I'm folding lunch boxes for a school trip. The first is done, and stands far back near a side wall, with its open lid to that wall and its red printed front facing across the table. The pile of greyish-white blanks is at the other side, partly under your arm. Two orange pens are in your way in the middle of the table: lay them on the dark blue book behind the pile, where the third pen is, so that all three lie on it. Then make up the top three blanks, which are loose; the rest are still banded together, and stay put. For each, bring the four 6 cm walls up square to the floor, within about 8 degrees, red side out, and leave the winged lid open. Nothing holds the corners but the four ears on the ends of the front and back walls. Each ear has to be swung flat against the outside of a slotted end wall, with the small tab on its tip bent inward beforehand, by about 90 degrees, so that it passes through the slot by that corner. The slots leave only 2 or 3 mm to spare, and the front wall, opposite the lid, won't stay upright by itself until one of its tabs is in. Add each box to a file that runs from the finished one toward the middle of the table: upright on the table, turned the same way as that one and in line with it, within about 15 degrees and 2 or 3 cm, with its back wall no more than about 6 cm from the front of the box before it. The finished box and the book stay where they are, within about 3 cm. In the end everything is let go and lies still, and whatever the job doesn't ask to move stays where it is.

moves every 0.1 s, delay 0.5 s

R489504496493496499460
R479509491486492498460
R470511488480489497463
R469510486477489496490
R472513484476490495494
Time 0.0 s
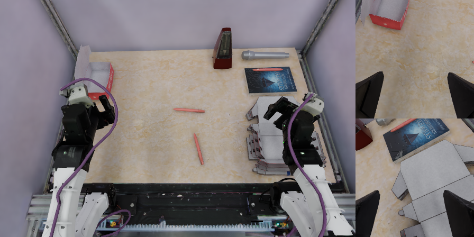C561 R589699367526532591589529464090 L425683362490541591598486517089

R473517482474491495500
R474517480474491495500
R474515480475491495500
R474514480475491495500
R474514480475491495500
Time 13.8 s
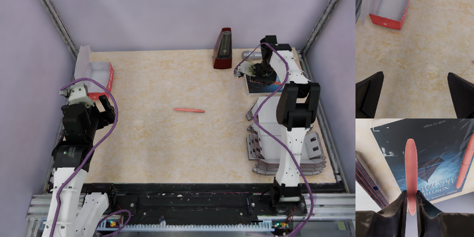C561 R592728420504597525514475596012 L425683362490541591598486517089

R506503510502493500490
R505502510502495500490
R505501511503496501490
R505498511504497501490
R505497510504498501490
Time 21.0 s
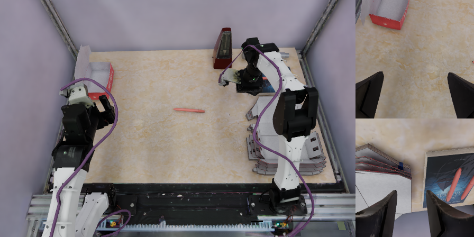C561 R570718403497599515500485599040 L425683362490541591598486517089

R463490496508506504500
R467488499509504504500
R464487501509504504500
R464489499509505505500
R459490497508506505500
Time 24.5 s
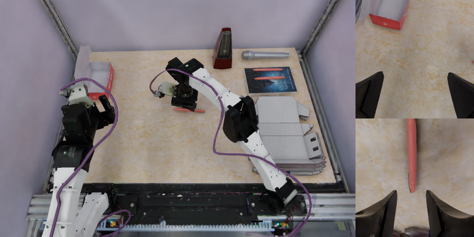C561 R507731394492599510512491599040 L425683362490541591598486517089

hold
R502501499
R502502498
R503502498
R502500498
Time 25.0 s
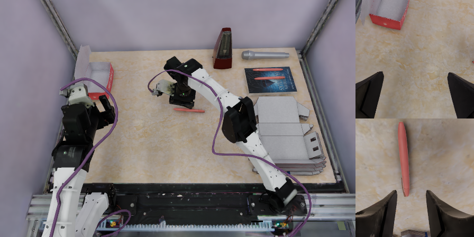C561 R505730397490598516512485598040 L425683362490541591598486517089

R502500499
hold
hold
R501498500
R501498500
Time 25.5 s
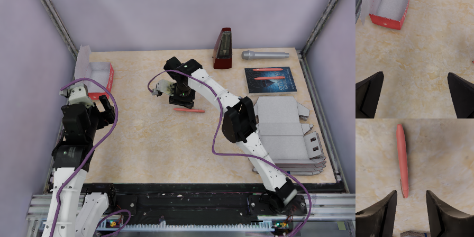C561 R504731397490598516512485598040 L425683362490541591598486517089

R501498500
R502508498499500499500
R502515497498500498500
R502516497
R499513501
R497513502501501501500
R496508504
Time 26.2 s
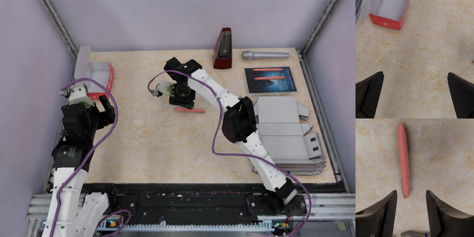C561 R505732397490598516512486598040 L425683362490541591598486517089

R495501506503501503500
R496503505502500502500
R497503504
R497504504
R497507503
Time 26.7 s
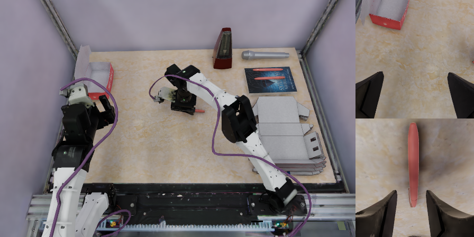C561 R507739394494599511511490599040 L425683362490541591598486517089

R498508502
R498505503
R498502503
R498501503
R498501503
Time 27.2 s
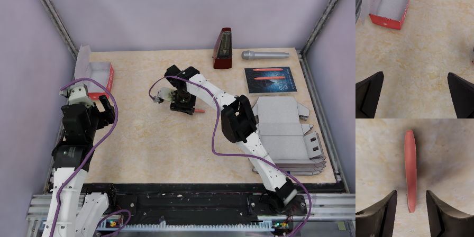C561 R506742395493599512512489599040 L425683362490541591598486517089

R498501503
R498501503
R498501503
R498501503
R498501503
R498501503
R498501503
R498501502
R499501501
R499502501
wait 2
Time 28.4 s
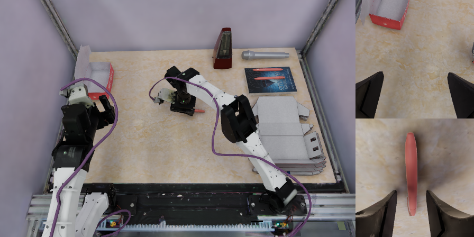C561 R506743395493599512512489599041 L425683362490541591598486517089

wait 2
R500501500500500500460
R500501500500500500460
R501502498499500500472
R504502495498500498489
R504501494497500498489
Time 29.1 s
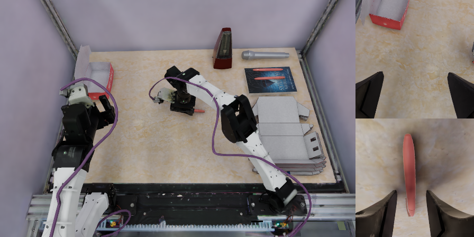C561 R506743396493599513512488599041 L425683362490541591598486517089

R504501494497500498489
R505501494497500498490
R504501495
R503501495
R503501495
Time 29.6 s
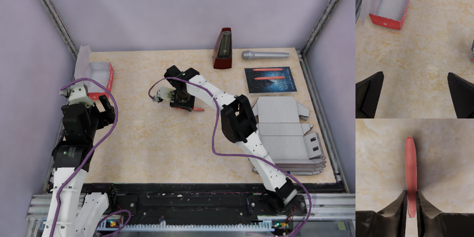C561 R504743397491598516512485598012 L425683362490541591598486517089

R502501496
R501501498
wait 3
R501482500
R503464500
R516452503501499501490
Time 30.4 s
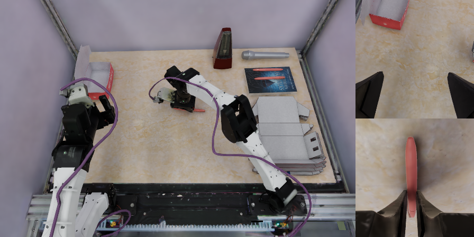C561 R505743396492599514512487598012 L425683362490541591598486517089

R527446507503498502490
R540454507503498502490
R546452511504497503490
R542450514507496505490
R524456514509495506490
R522461513508495506490
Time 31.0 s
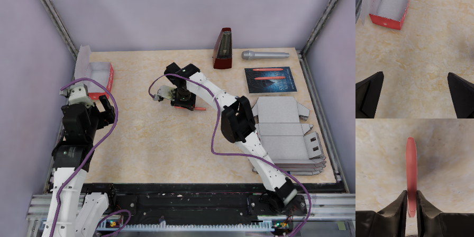C561 R507738395494599511512490599012 L425683362490541591598486517089

R524465514508494506490
R531465514508494506490
R525466513508495506490
R528463517510496506490
R527464518510495506490
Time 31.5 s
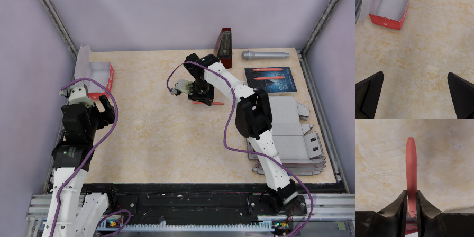C561 R526730396498600507512493599012 L425683362490541591598486517089

R532467516509494505490
R536469517509494505490
R541471518509495505490
R541472519509494505490
R538475520509494504490
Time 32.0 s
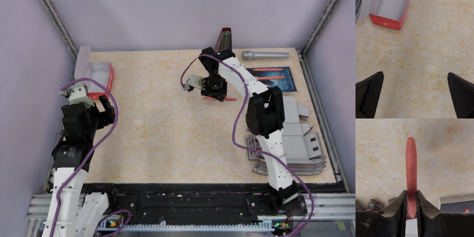C561 R538726398497600507510493599012 L425683362490541591598486517089

R536478521509493504490
R536480521509493504490
R537483522509493504490
R538486523509494503490
R537489525509494503490
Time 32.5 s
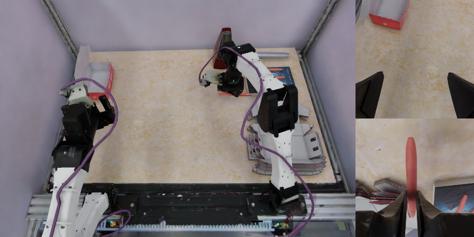C561 R556723402496600507507493599012 L425683362490541591598486517089

R523489522509494503490
R522493524509494503490
R524499525508494502490
R531503528507495502490
R525501525507496502490
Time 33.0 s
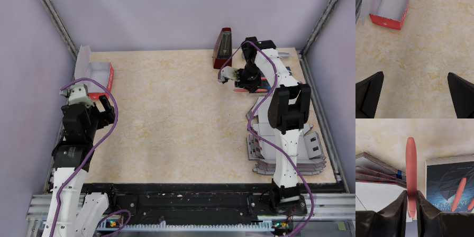C561 R573723407494600508505493600012 L425683362490541591598486517089

R530500524507496501490
R530499523507495501490
R532498527508495502490
R524498522506495502490
R522503517505496501490
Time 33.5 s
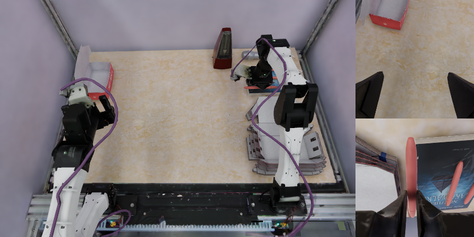C561 R583724411493599509502491600012 L425683362490541591598486517089

R516505514504496501490
R510502513505496501490
R505504515505496502490
R502504514506497502490
R502503515506498501490
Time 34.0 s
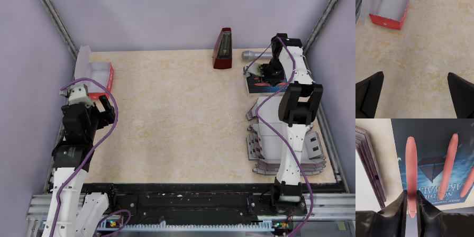C561 R598729418493599513501488599012 L425683362490541591598486517089

R501500514507498501490
R500501513506498501490
R500503512506498501490
R500504511505499501490
R499507510504499501490
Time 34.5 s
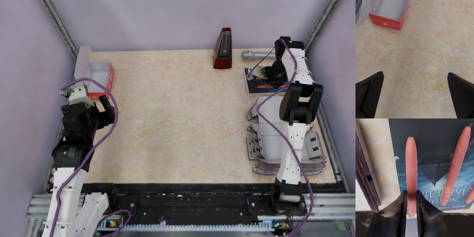C561 R602734419492599510499490599012 L425683362490541591598486517089

R499507510504499501490
R499504509505499501490
R499501509505499501490
R499499509505499501490
R499499509505499501490
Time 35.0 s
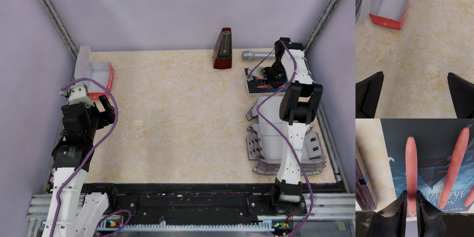C561 R602736420492599512498488599012 L425683362490541591598486517089

R499499509505499501490
R499499508505499501490
R499499508504499501490
R499499508504499501490
R499499508504499501490
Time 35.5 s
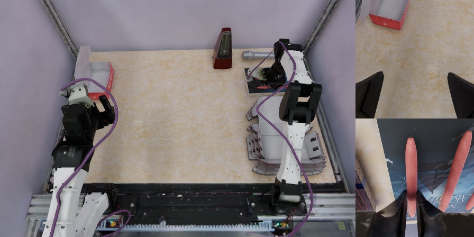C561 R602738421492599512498488599012 L425683362490541591598486517089

R499499508504499501490
R500499505
R499499503
R499499502
hold
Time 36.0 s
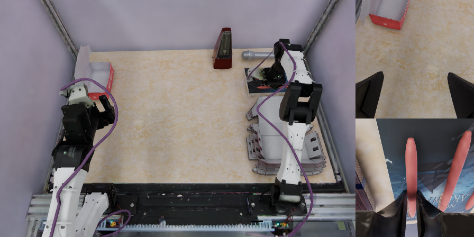C561 R602738421492599513498487599012 L425683362490541591598486517089

R500499501500500501521
R499499500500500501521
R500499500500500501519
R500500497
R500500496
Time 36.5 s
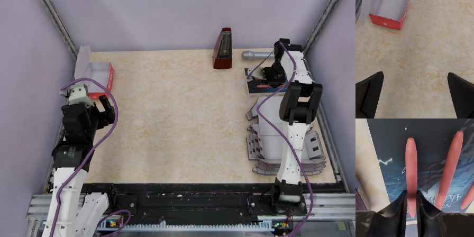C561 R602738423492599515498484599012 L425683362490541591598486517089

R500500496
R500500496
R500500497
R500500497
R500500497
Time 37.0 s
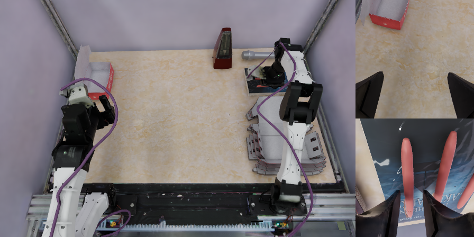C561 R602738424491598517497483598031 L425683362490541591598486517089

R500500497
R500500497
R500500497
R500500497
R500500497
R500500497
R500500498
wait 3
R501500503
R501500503
R501500503
R501497503 L515503498498502498460
R501495503 L530507497496503496460
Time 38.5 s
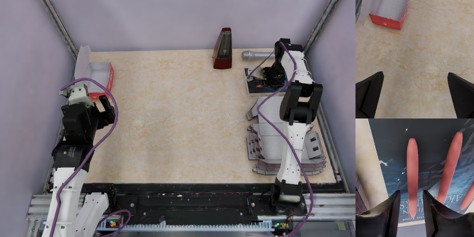C561 R602738423491598515497485599031 L425683362490541591598486517089

R501492503 L542510495494504495460
R501492503 L528509496494500496470
R502489504 L522508495494496496475
R502487504 L521505496495495495487
R502485504 L532503495495497495500
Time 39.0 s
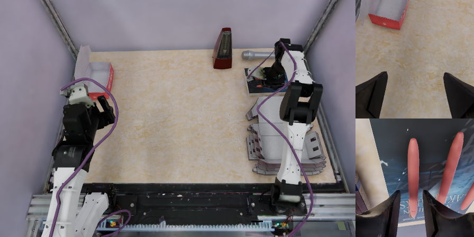C561 R602738422491598515497485599031 L425683362491541591598486517078

R502486505 L524501496497498496500
R502481504 L522503497496496496500
R502476503 L523504497495496495500
R502471502 L532503496495497494500
R501476502 L526500497497498495500
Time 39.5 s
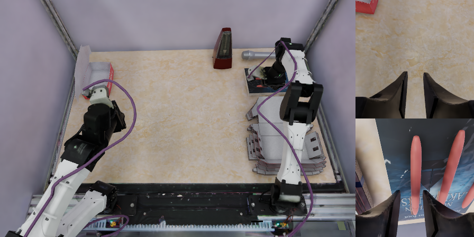C561 R602736421491599513497486599031 L443688360503549587598481507021

R499476493 L525502497497497495500
R497476484 L526502497496497495500
R496468479 L534503497495498495500
R497462484503499499500 L527502498496498496500
R497450487508501499500 L526502498496498496500
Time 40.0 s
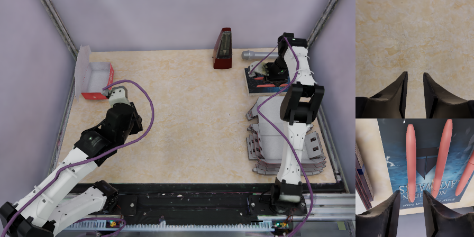C561 R603729422491598516498484599031 L458692358511556582597477503021

R496450485509502500500 L527501498497498495500
R494454477507504501500 L536501498496499495500
R496460487508503500500 L528502499497499496500
R496464490510506501500 L529501500497499495500
R497469490510508503500 L531500500497499494500
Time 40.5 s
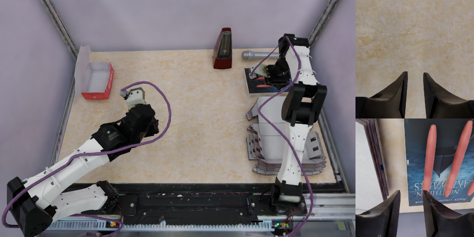C561 R602728416490599509498491600031 L470695356516561578596473501021

R496472484509511504500 L542499500497501493500
R498472492510509503500 L535499500498501494500
R498471495512511503500 L535500499497501493500
R497473495512512504500 L537499498496502492500
R496475489511514505500 L546499497495503491500
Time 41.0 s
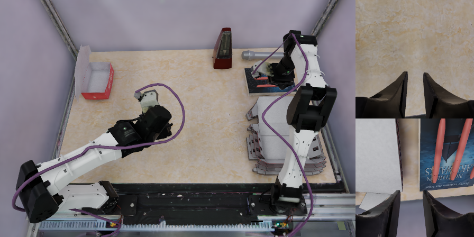C561 R600717407489599511502489599031 L482699354521566572595469501021

R497476494511511504500 L538500498496503493500
R497474495512512504500 L537501497496503493500
R497476496513513505500 L538501497496503493500
R497478491512515506500 L547500497495503492500
R498479496512512505500 L538500497496503493500
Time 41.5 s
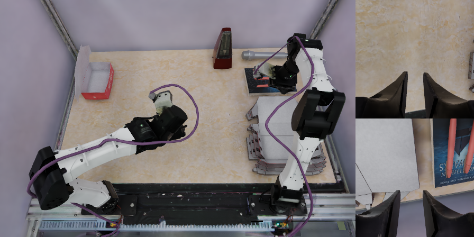C561 R599713400487598514513488598031 L494701353525568568594465500021

R498477497513512505500 L538501496495503493500
R497478497513513505500 L539500496495503493500
R497480492512515506500 L548500496495504492500
R497479497512512504500 L539500496496503493500
R497478497512513505500 L537503495495503494500
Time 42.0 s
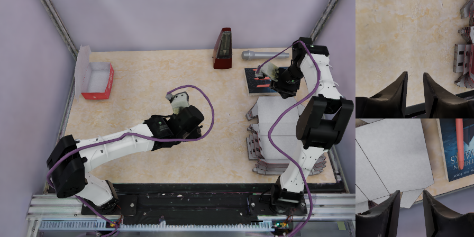C561 R598710392484597520530485594031 L510705351534571562591459498021

R497478496513514505500 L538501496495503494500
R497481491512516506500 L545500497495503493500
R498478488513518507500 L549506495496503494500
R497476489514519507500 L548509494496503495500
R498477493514517507500 L542507495497502495500
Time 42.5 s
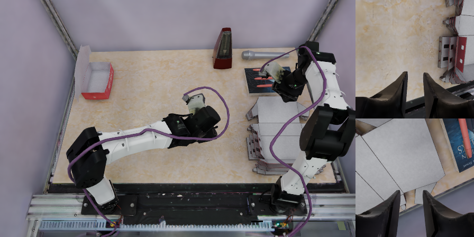C561 R598707387483594528545483587031 L524708350540573555588454497021

R497478492514518507500 L542506497497501495500
R497479491514519508500 L543506499498501496500
R497482492512516507500 L537503500499500496500
R498479491513518507500 L538507498
R498479491514519507500 L537511497
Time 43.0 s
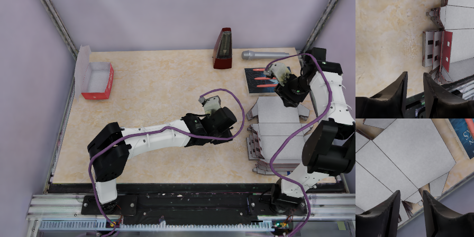C561 R597704379483592536563482576031 L540712348546574549586449496021

R498483493512516506500 L532506499
R498481491513517507500 L532511499
R499479491513519507500 L530514500
R499484493512516506500 L525509502
R499481490512518506500 L513508501501498503500
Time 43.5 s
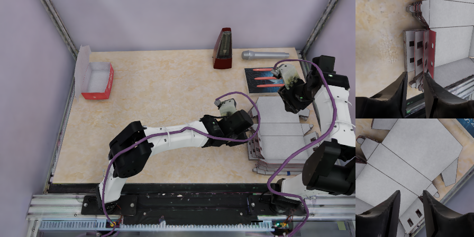C561 R596700372484587546579483559031 L555716348550573547584445496021

R499480489513520507500 L499506500500498504500
R500482486513522508500 L495500502501497503500
R501481486513522507500 L497498504502497502500
R502482490512519505500 L497498504502497502500
R504486498510514503500 L497498503502498502500
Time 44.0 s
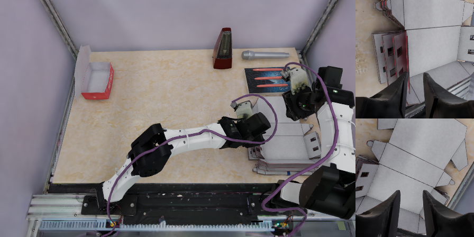C561 R595697364488583554591487540031 L569720347553572545582443495021

R505490500508512502500 L498499503
R506493500507511501500 L498500501
R506492498507511500500
R507490498508510500500
R507489498508510499500
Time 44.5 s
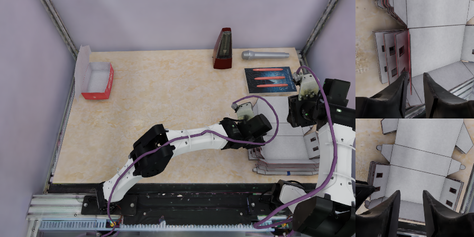C561 R593692356493577563598494518031 L569721347551573545583444496021

R507491497507510500500
R505493498505508499500
R506494500505507498500
R506495503504505497500
R507495505505504497500
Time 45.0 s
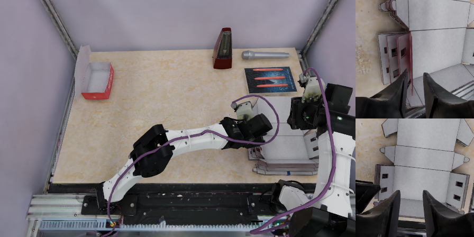C561 R592690353496575566600499508031 L568720348550573547584446496021

R507495505505503496500
R507495505505502496500
R506494506505502496500
R505494507505501497500
R504495506503501498500
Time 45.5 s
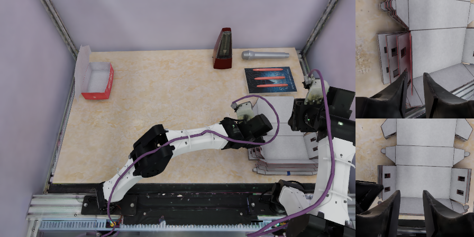C561 R592690351498574567600502501031 L568720348550573547584446496021

R502498504
R500499502
hold
hold
hold
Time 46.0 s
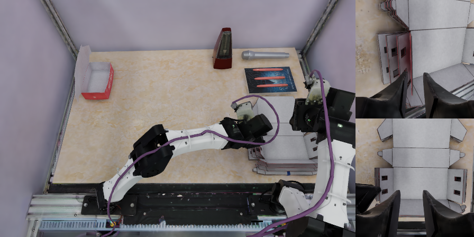C561 R593689352501572570600499499031 L568720348550573547584446496021

L502504502499499500500
L504507503
L505508503
L504509502
L504506502
L505504502
L506503502
